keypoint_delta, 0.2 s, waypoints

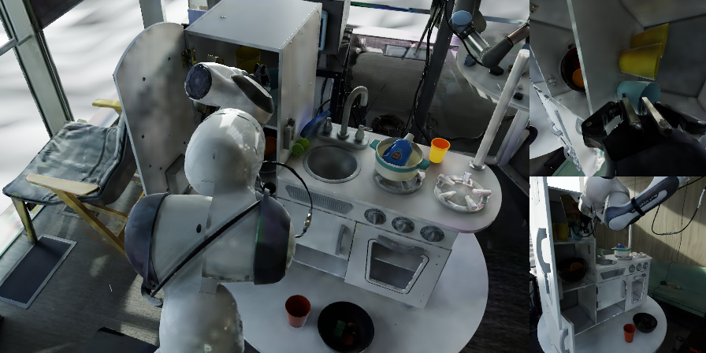R 5 646 998, 37 57 73, 26 -82 51, 24. Camera 853, 0 69 73, 100 0 0

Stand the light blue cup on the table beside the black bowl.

R492499471508481511496520487
